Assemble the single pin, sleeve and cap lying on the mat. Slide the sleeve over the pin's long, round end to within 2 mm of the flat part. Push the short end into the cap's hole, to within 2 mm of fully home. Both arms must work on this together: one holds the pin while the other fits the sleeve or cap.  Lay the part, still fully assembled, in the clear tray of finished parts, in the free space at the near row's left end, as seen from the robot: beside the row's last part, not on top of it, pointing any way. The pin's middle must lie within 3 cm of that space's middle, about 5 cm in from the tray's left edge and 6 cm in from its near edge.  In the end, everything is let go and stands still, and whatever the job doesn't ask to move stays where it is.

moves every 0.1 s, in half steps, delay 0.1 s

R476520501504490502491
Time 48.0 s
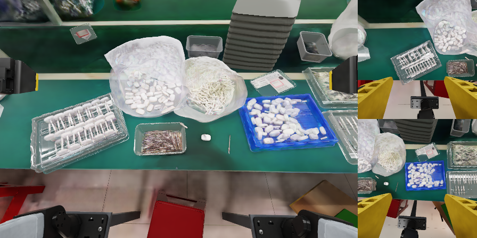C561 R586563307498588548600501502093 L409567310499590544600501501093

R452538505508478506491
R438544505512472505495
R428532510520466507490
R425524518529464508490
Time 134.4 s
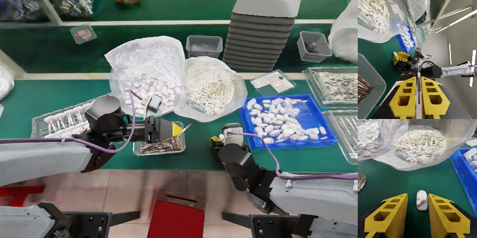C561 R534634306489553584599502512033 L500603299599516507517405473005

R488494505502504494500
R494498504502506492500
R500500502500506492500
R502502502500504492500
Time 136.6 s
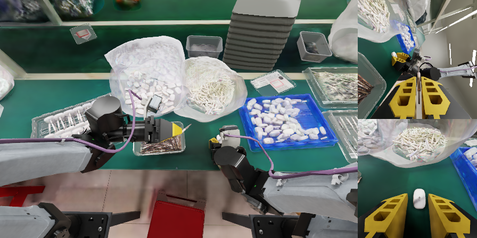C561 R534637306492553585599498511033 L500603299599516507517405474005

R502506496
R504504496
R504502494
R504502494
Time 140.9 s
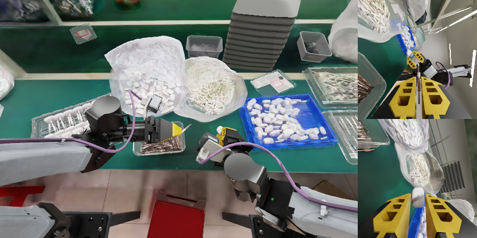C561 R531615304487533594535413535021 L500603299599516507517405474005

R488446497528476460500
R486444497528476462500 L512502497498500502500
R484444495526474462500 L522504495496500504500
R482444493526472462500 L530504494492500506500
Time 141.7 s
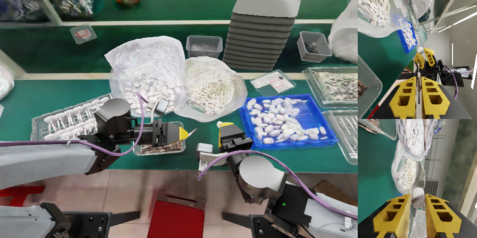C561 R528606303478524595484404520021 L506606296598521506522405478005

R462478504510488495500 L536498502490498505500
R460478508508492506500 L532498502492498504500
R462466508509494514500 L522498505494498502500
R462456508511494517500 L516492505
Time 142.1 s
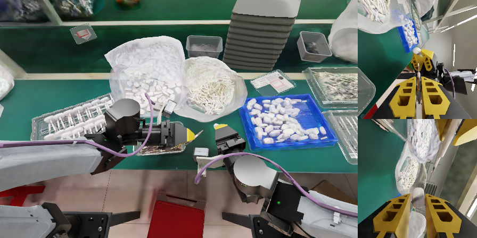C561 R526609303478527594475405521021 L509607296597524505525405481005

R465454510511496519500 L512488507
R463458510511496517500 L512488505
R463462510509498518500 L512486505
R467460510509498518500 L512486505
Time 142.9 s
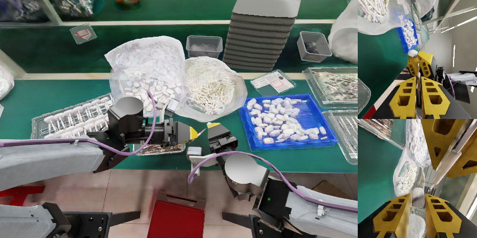C561 R522609304476526594475405520021 L510606297597524506524405482005

R482460507509500518500
R486466505509500516500
R492478502505500512500
R498490500502502506500
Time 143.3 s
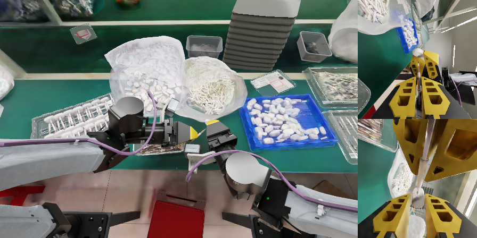C561 R520605305474521594481403516021 L510606297597524506524405482005

hold
hold
hold
hold
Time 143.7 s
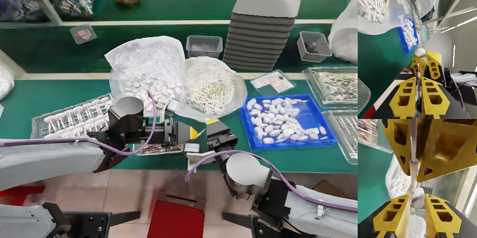C561 R520604305474520595483403516021 L510606297597524506524405482005

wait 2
R498506496
R494508492
R491510488
R491512488
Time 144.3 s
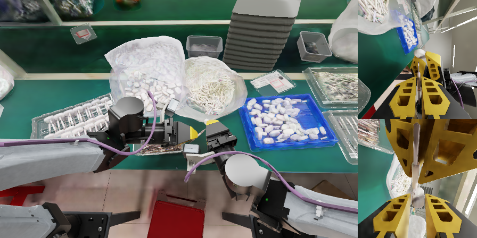C561 R519605304474520594482403516021 L510606297597524506524405482005

R495510490
R500506494
R502504498
R504502498
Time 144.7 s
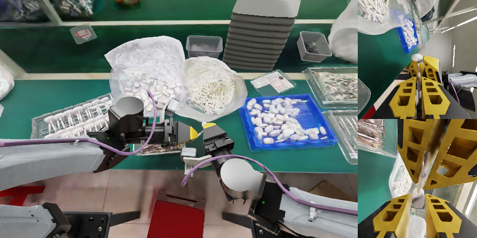C561 R517605302474520595483403516021 L510606297597524506524405482005

R504504498
R502504498
R502504498
R502504498
R502504500
R502504500
R502504500
R502506500
R502506500
R502504500
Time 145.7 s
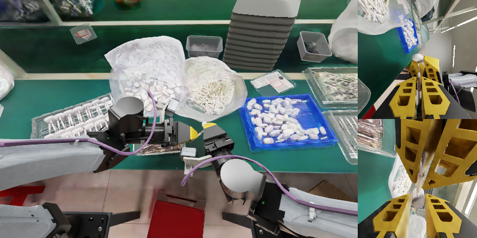C561 R517606302475520595483403516022 L511606297597524506524405482005

R504504500
R504502500
R500502496500498500500
R498502494
R496502492500496500500
R491504488500494500500
R493504490
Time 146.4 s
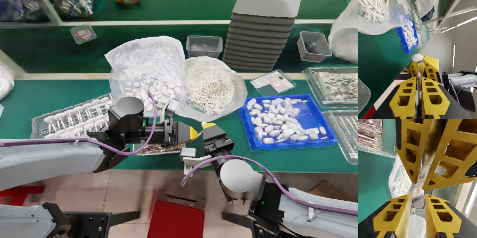C561 R517605302474519595483403515022 L511606297597524506524405482005

R496504492
R496504492
R496504494
R496504494
R496504492
R496504494
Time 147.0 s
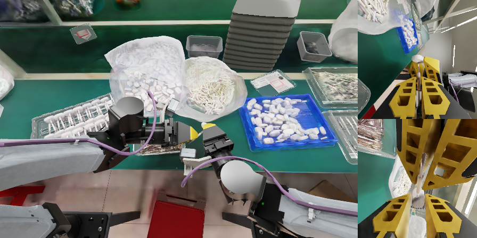C561 R517606302474519595484403515022 L511606296597524505525405482005

R496504494
R496502496
R496502496
R496502498
R496502498
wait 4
R498502498
R498504498
R498504498
R500506496
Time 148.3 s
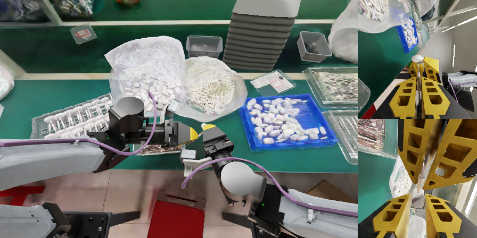C561 R517606301474519595484402515022 L511606296597524505525405482005

R500506496
R500506496
R500506498
R500506498
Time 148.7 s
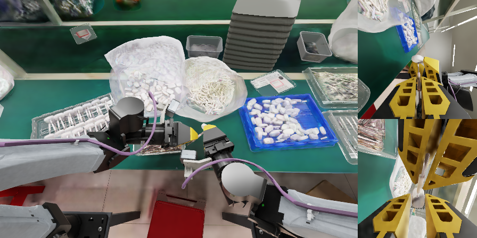C561 R517606301473518595484402515022 L511606296597524504524405482005

R500506498
R500506498
R500506498
R500506498
R500506498
R500506498
R500506498
R500506498
R500506498
R500506498
R500506500
R498504500
R498504500
R500504500
R498504500
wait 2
L500496502
L500496500
R496500496 L500496500
R494500494
R492500492496502500500 L500496500
R489500491494506502500 L500496502
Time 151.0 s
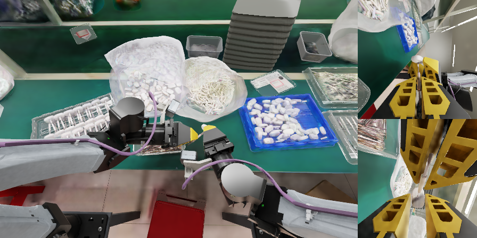C561 R517607300474519595483403515022 L511606296597525504525405483004

R487500489492506504500 L500496502
R485498491492508506500 L502494502
R485498491492504506500 L500494504
R484496493494500506500 L500492504
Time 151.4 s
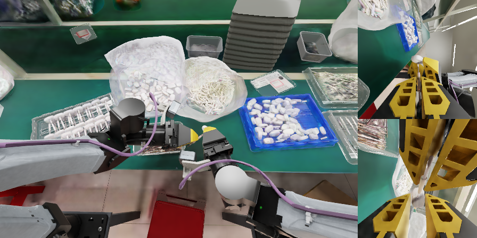C561 R518607300479520596484403517022 L511607295597525503525405483004

R484496493496498506500 L500494504
R484496493496496504500 L500494504
R484494495496496504500 L500492504
R484494495496494504500 L500494504
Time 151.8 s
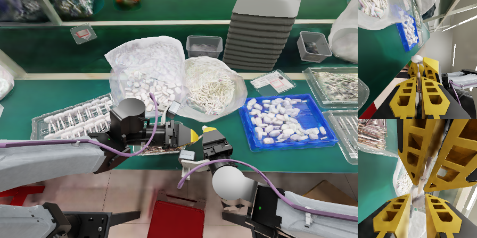C561 R518607300480521596485403518022 L511607295597525503525405483004

R484494495496494504500 L500494506
R484494495496494504500 L500494504
R484494495496494504500 L500494504
R484494495498494504500 L500494504
R482494495498494504500 L500494504
R484494495496494504500 L500494504
R484494495496494504500 L500494504
R486496493496494504500 L500494504
R490496493498494504500 L500494504
R492498492498494504500 L500494504
R493500490496494504500 L500494504
R495500490496494504500 L500494504
R497502490496494504500 L500494504
R497502490496494504500 L500496504
R497504490496494502500 L500496504
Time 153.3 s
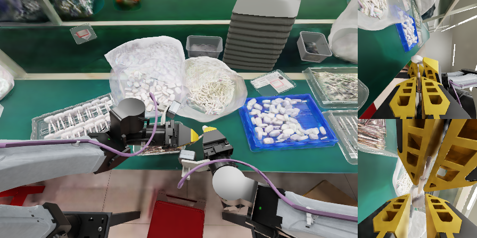C561 R518607300480521596486403518022 L511606295597524503524405482004

R495504490496494502500 L500498504
R495504490496494502500 L500498504
R495504490496494502500
R498504492
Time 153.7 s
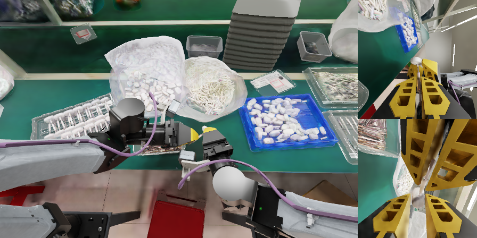C561 R517607299479521596486403518022 L511606296597524504524405482005

R500504492
R500506494
R500506494
R500506496
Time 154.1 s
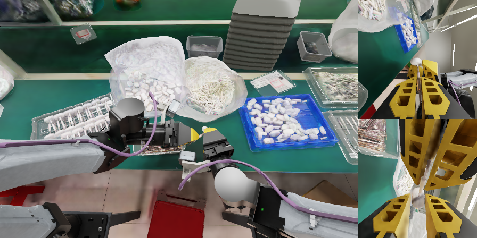C561 R517606299478521595488402518022 L511606295597523504524405481005

R500504496
R500504496
R500504498
R500504498
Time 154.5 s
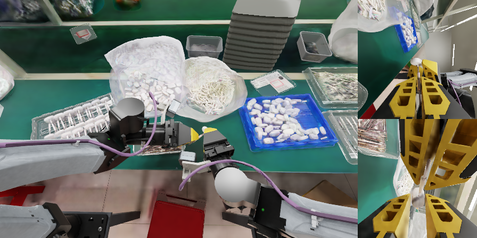C561 R517606299478521595488402519022 L511605295597523504524405481005

R498504498
R498504498
R498504498
R498504498
R498504498
R498504498
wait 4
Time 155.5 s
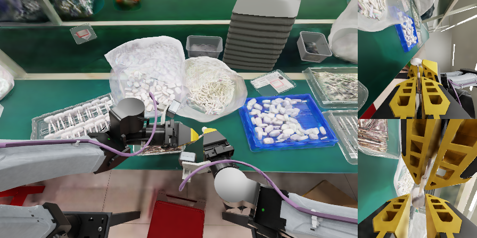C561 R517607299478522595487403519022 L511606295597524504524405482005

hold
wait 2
R496500496498500502500
R494500494
R489498491496502504500
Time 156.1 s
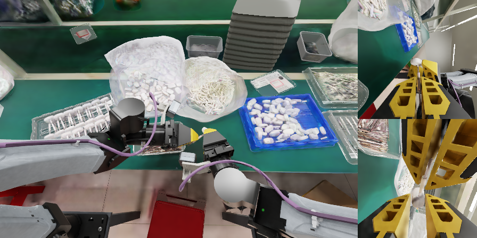C561 R517607298476522595488403520022 L511606295597524504525405483005

R489496491 L500496502
R494494496 L500494504
R494492498 L500492506
R494490500 L500492508
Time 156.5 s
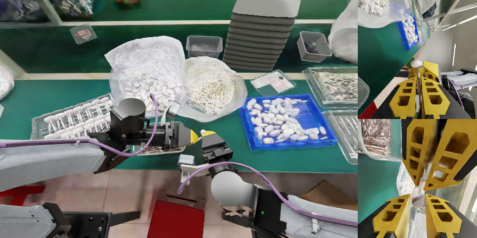C561 R516608297477523594489403521022 L511607294597525502525405484005

R494490500 L500490508504496498500
R494488502 L500490508504496498500
R494488502 L500490508506496498500
R494488502 L500490508506496498500
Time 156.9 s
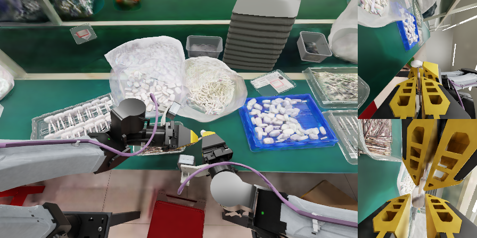C561 R516608297477524594489403522022 L511607294597526502525405484005

R494488502 L500490508506496498500
R494488502 L500490508506496498500
R494488502 L500490508506496498500
R494488502 L500488508506496498500
R494488502 L500490508506496498500
R494488502 L500488508506496496500
R496488504502502502514 L502488508506496496500
R498488508502502502512 L500488508506496496500
R501486510502502502520 L500488506504498496500
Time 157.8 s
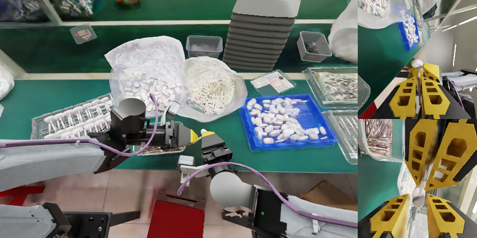C561 R514610295472528592484404524036 L511603300597521511523405479005

R515476523506510506512 L499510478494508500500
R522466529511516509507 L496538456484516509500
R524460533513520511500 L495546454481516511500
R543454520515522511500 L492546456481514511500
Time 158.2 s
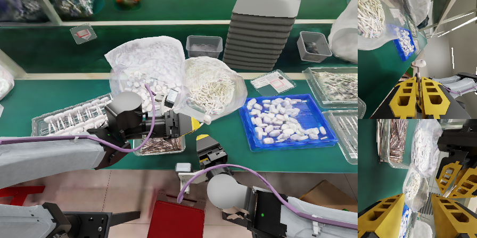C561 R513612294468531590482405526045 L512601301597519512521405476005

R563448509515522511500 L492540464483512511500
R585438507515524511500 L497530474486508509500
R595430513515524511500 L499516484490506507500
R602432530513524509500 L484504503500504500500
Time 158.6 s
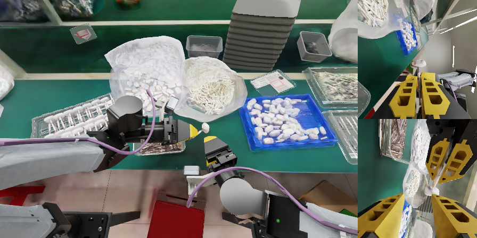C561 R520608291467529590485404525045 L510605297597523507524405481005

R609438542512524503500 L469492520506502494500
R605444550510522499500 L458484532511500489500
R574460536510518495500 L438478538518488499500
R546474525508514496500 L426472530527480509500
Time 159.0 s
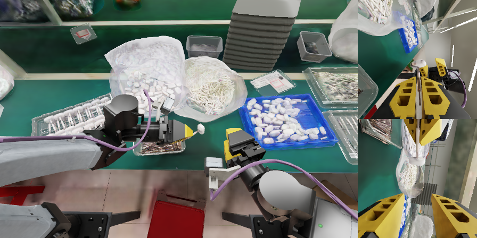C561 R533601295471526592490404524045 L505606300597523506524404483004

R527480519508514496500 L435470518527482513500
R525474521510516499500 L429480520525476521500
R527466525514518503500 L419502525520470529500
R528460526516520507500 L419516525514470529500
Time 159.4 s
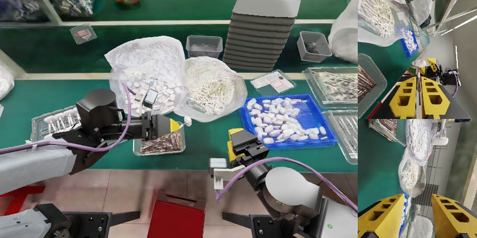C561 R533603294470530590484405526045 L493598301595526519531409472004

R525460525514520507500 L413516525514468531500
R519462519515516509500 L409518523514466533500
R515464515513514509500 L417520521512468531500
R509468512511510509500 L413516521514468533500
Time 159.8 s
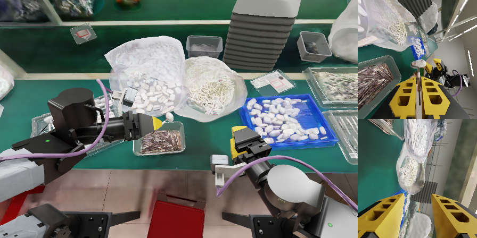C561 R535601296474526593486404523045 L481597302588535534545416470004

R504478508506508508500 L407516521514466535500
R500484504504504506500 L413516521512468531500
R498490502 L409514517514468533500
R496494500 L405520515514466535500
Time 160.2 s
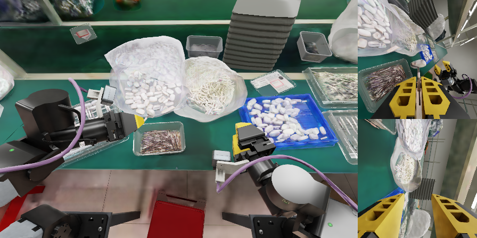C561 R536599297477523594489403521045 L471596304579541546557423471004

R496496500 L413520513512470531500
R496498500 L408518511514468533500
R496498500 L404520509514466535500
R496498500 L414518509512470531500
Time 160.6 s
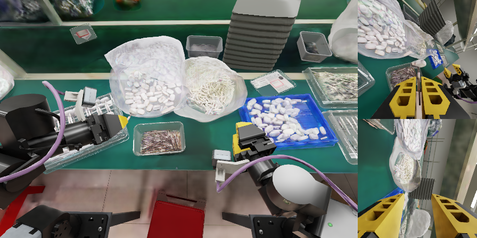C561 R536598297476523595489403521045 L457596304564546561571434475004

L408518507508468534500
L404522505502466536500
L412520505500468532500
L408518501498468534500
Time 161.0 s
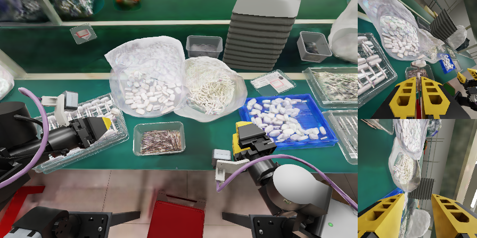C561 R536598297476523595489403521045 L446598304551551569581443483004

L404518497496466536500
L412512499498470532500
L410508497500468534500
L404506495498468536500
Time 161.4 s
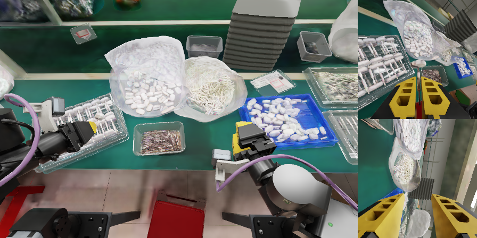C561 R536598297476523595490403521045 L435602303534559573588453496004

L412504495500470534500
L407506491498468536500
L403508489498468538500
L409510489498470534500
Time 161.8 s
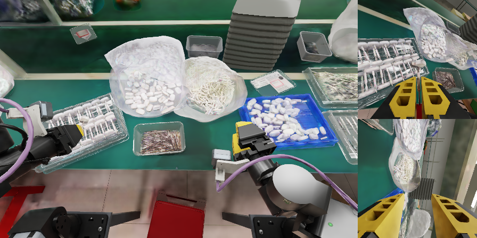C561 R536598297476523594490403521045 L422604301513563577594467510005

L405516487496468534500
L403522483494466536500
L413522483494470532500
L407520483494468534500
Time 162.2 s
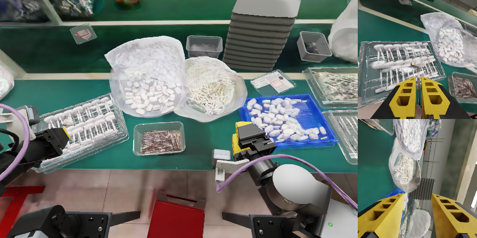C561 R536598297476523594490403521045 L412607299497565576595478523005

L401518484494466536500
L409514487496468534500
L411510493498474530500
L416506501501482526500
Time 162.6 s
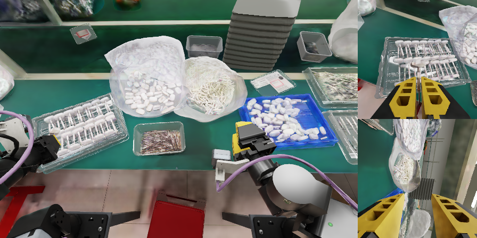C561 R536598297476523594490403521045 L401612295481568571593490535005

L418504503501484522500
L440502507501490518500
L457500512503498514500
L461498514505500512500
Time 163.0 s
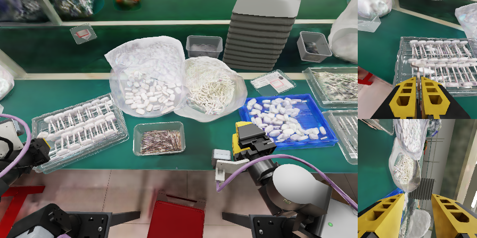C561 R536598297476523594490403521045 L393614294471568568591497542005

L459500512505500510500
L465502512502500508500
L469500514504502508500
L471498514504502508500
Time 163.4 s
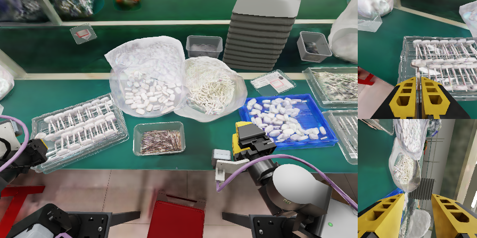C561 R536598297476523594490403521045 L389617294471569567591497542005

L469498512504500508500
L471498512502500508500
L474496509504500508500
L478494509504498508500
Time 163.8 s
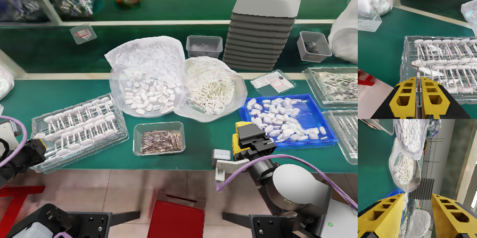C561 R536598297476523594490403521045 L387618295472569566591498541005

L480490509504498508500
L482492507504498506500
L482492507504498506500
L482490507504498506500
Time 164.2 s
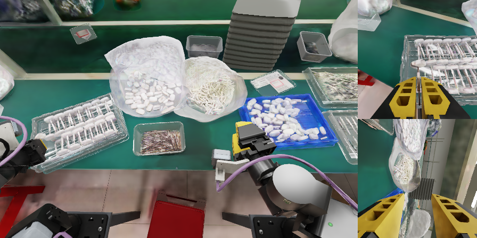C561 R536598297476523594490403521045 L387618295472569567591498541005

L484492507502498506500
L490494505
L492494502
L494494500
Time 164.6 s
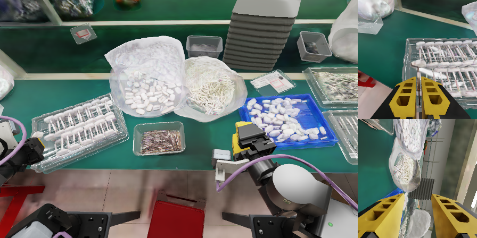C561 R536598297476523594490403521045 L385618296471568567591499541005

L496496500
L496496500
L496496500
L496496500
L496496500
L496496500
L498496500
L498496500
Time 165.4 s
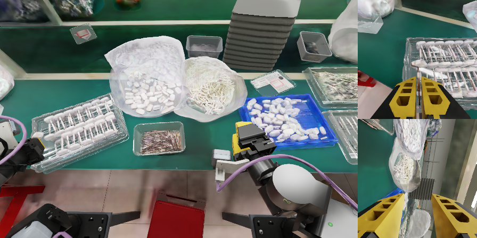C561 R536598297476523594490403521045 L385618296470568567591499542005

L498496500
L498496502
L500496502
hold
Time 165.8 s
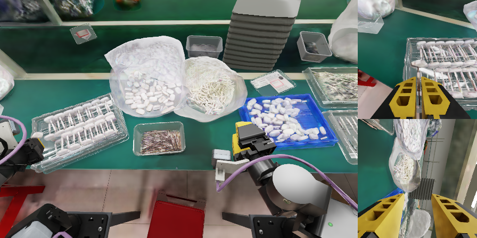C561 R536598297476523594490403521045 L385618296470568567591499542005

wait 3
L506508496
L510514493
L514518491
L513526489
L515536489
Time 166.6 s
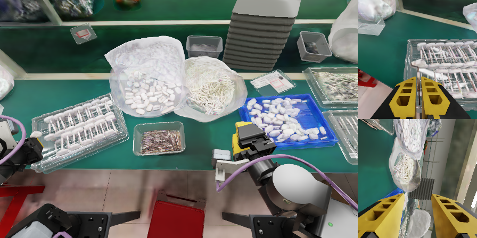C561 R536598297476523594490403521045 L385617295469567568591500542004

L515538489
L514536491
L510532493
L510530495
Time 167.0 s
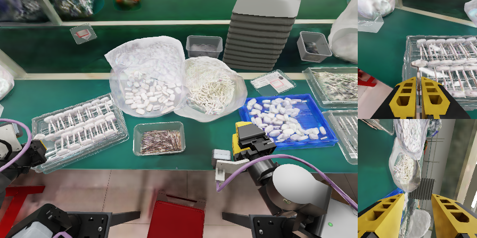C561 R536598297476523594490403521045 L385621295469567567591500542004

L510526495
L510524495
L510524495
L512524493
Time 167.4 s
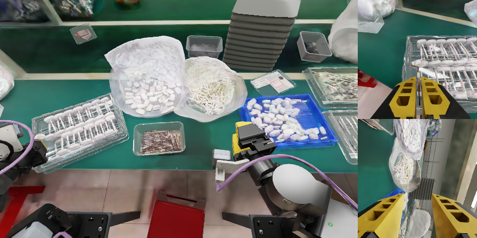C561 R536598297476523594490403521045 L385620295468566568591501542004

L512526493
L512526491
L510522493
L506512496
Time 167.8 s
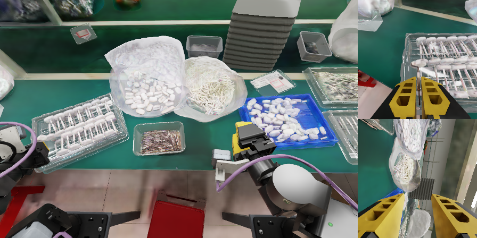C561 R536598297476523594490403521045 L386623294469568567591500542004

L504504500
hold
hold
hold
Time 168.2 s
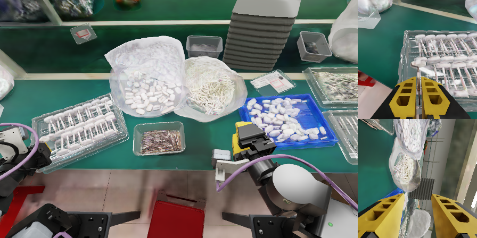C561 R536598297476523594490403521045 L387623294470568567591499542004

hold
L498506500
L498512500
L498516500
